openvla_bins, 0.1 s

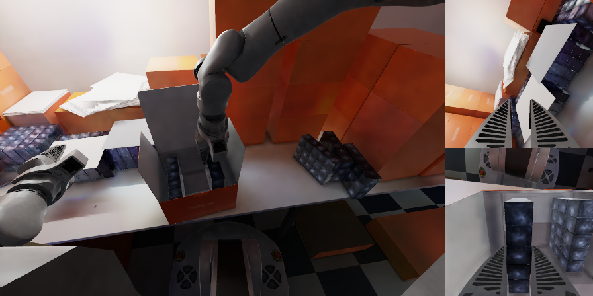R -38 44 660, -5 55 83, -97 19 -18, 47. L -477 17 555, -41 -35 84, 45 73 52, 36. Base. Head 0 44. Camera 682, -1 -71 -70

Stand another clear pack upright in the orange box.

129 132 133 128 128 128 77 128 128 128 128 128 128 77 128 128 128 128 128
